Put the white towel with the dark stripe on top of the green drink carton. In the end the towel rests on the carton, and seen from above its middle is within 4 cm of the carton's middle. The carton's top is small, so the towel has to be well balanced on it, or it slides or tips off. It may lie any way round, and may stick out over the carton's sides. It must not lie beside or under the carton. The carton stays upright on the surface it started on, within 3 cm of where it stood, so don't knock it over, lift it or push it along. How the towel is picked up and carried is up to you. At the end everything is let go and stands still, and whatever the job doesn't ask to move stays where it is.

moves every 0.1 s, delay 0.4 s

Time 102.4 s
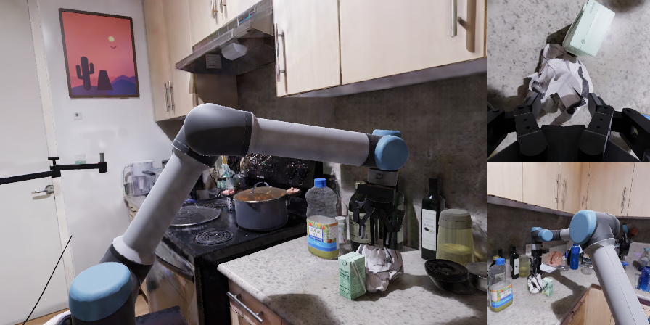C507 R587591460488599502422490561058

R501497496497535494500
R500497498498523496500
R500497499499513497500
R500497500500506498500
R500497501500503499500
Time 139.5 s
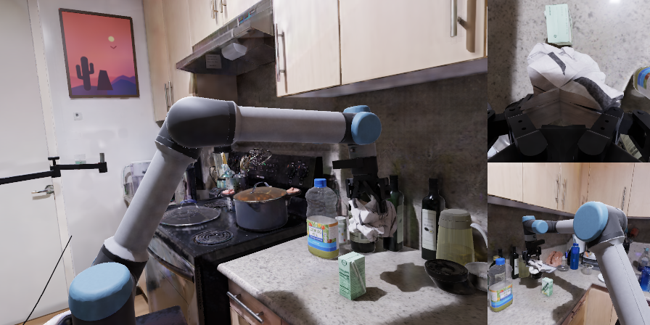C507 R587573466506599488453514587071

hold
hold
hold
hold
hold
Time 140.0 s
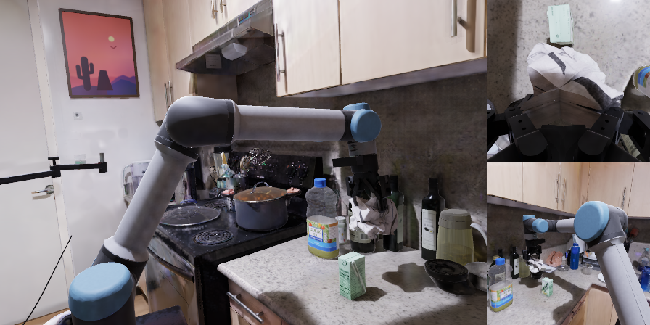C507 R587572465506599488453514587071

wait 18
R494499496498494502500
R488499491497488503500
R482498487495483504500
R478496483494479505500
R477495481493477505500
R476495480493477506500
R476494480493476506500
R475494479493476506500
R475494479493476506500
R475494479492476506500
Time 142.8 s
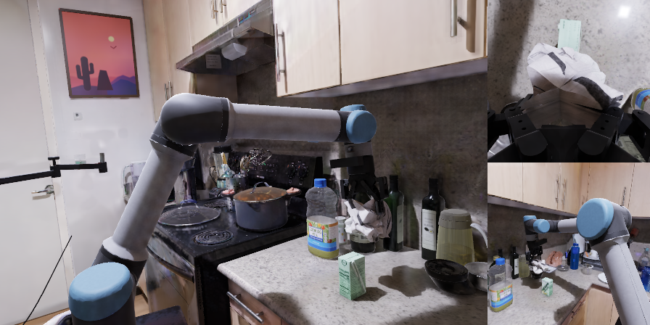C507 R582572462504599484439516577071

R476494479492476505500
R476494479492476505500
R476494479493476505500
R476494480493475505500
R481494484495481504500
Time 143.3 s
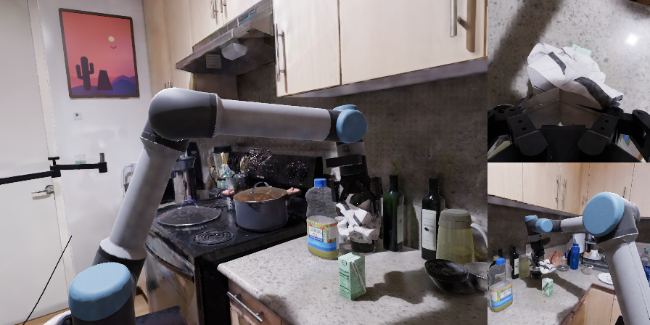C507 R575572456503597477420516558071

R487495489496487503500
R493496494498493501500
R496496497499496500500
R498496498
R499496499
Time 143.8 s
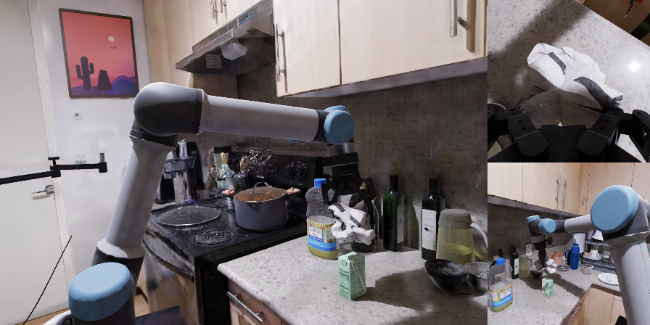C507 R568571450504596471408515537071

R500496499
R500497500
hold
hold
hold
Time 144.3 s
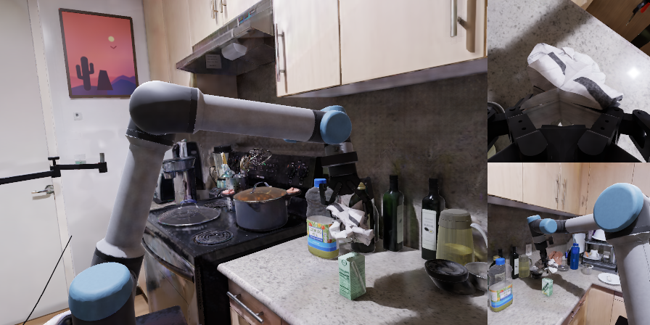C507 R567570449504595470406514532071

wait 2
R500502500502507499500
R500503500504514497500
R500504501506520496500
R500505500507524495500
R500506500508526494500
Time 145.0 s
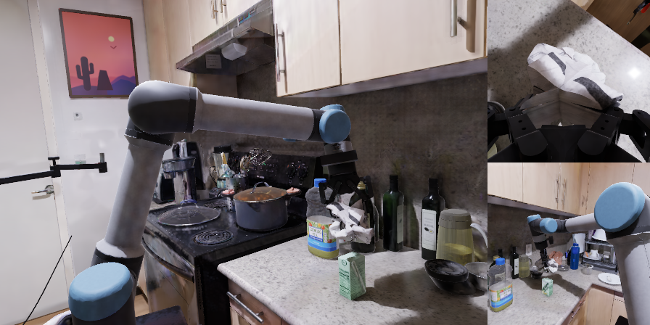C507 R567570449505595470406515532071

R500506500508527494500
R500506500508527494500
R500506500508527493500
R500505500508527493500
R500505500509528493500
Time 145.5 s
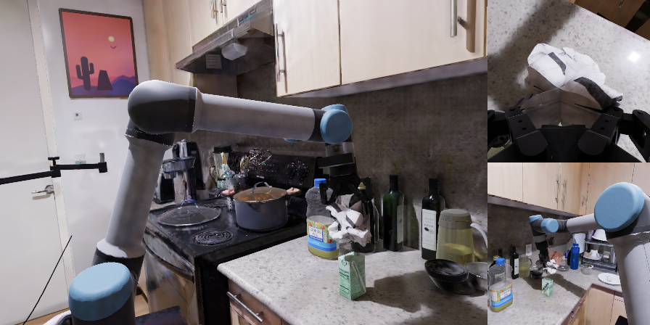C507 R567571450504597475415516550071

R500505500509528493500
R500506500509528494500
R500511499507522495500
R500516499505517496500
R500514499503510498500
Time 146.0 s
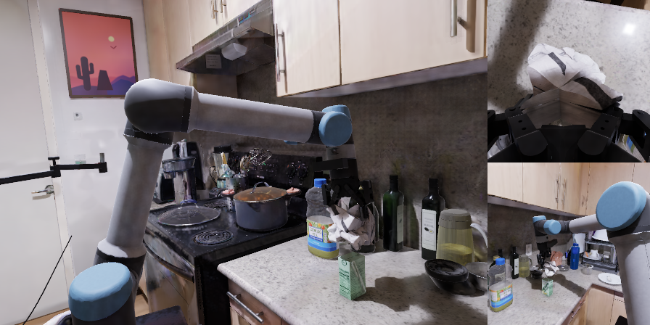C507 R567572450504598482434517573071

R500511499502506499500
R500507499501503499500
R500504499
R500503499
R500502499
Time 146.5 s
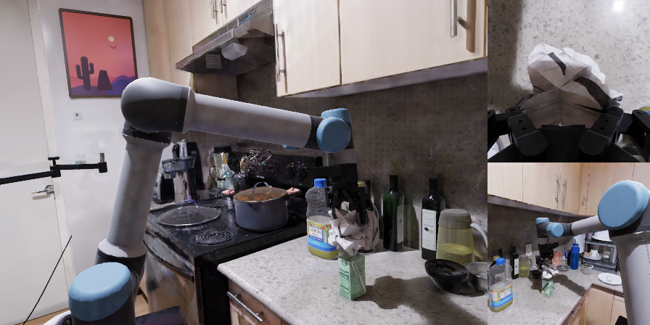C507 R567575450506599487452514586071

hold
hold
hold
hold
hold
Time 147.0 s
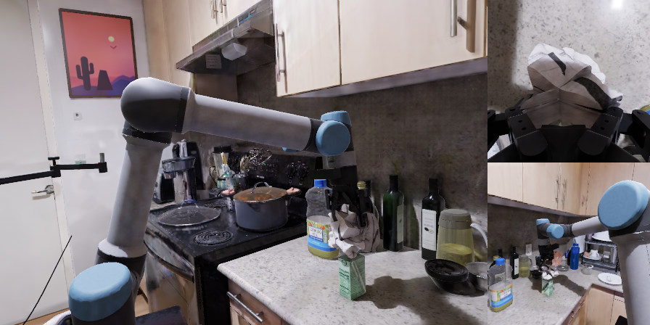C507 R567577450507599488453514587071

R500500500
R500501500
R500502500
R500503500
R500504500
R500505500
R500505500
R500505500
R500506500
R500506500
R500506500
R500506500
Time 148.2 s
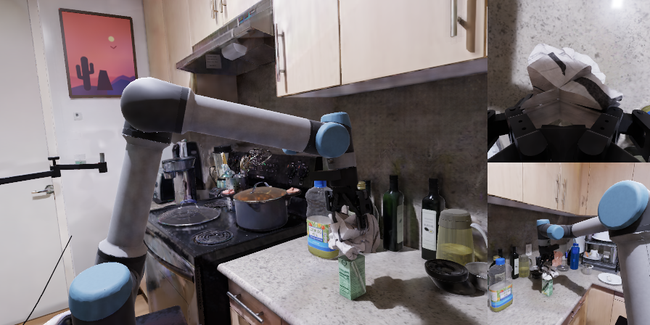C507 R567578450507599488454514587071

R500506500
R500506500
R500507500
R501507500
R501507500
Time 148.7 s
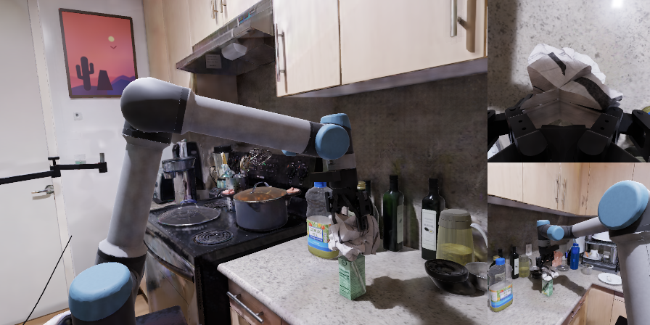C507 R567578450507599488454514587071

R501507500
R500507500
R500507500
R500506500
R500506500
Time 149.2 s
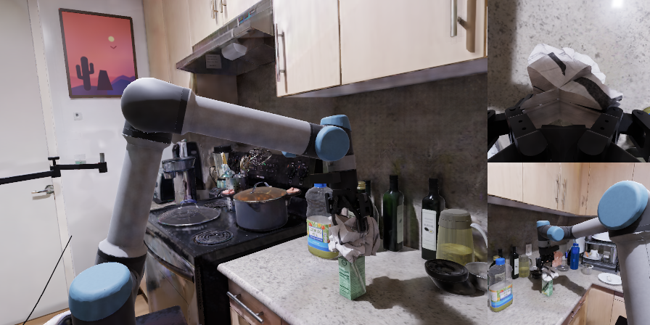C507 R567579450507599488454514587071

R500506500
R500507500
R500506500
R500506500
R500506500
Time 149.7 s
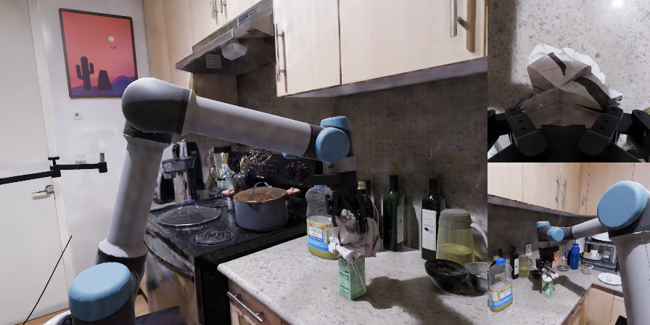C507 R567580450507599488454514587071

R500506500
R500500500
hold
hold
R500498501
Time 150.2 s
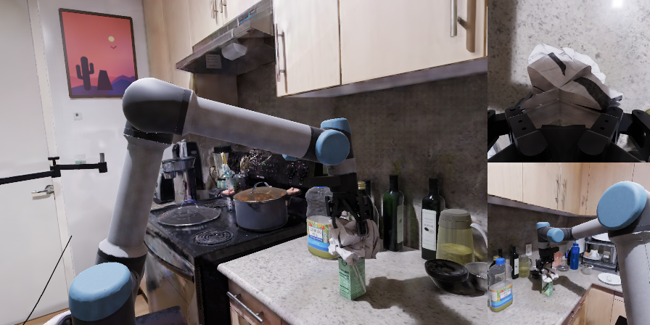C507 R567581450507599488454514587070

hold
hold
hold
hold
hold
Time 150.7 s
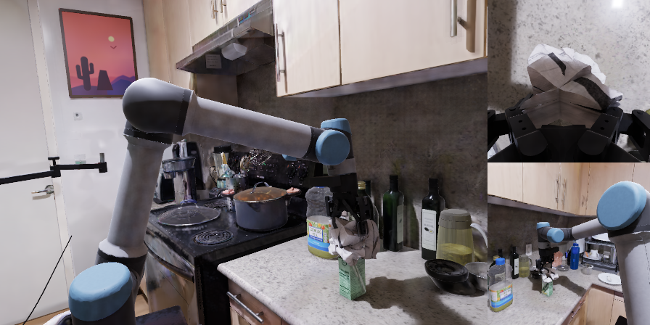C507 R567581450507599488454514587070

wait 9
R500500499500500499504
hold
hold
hold
hold
hold
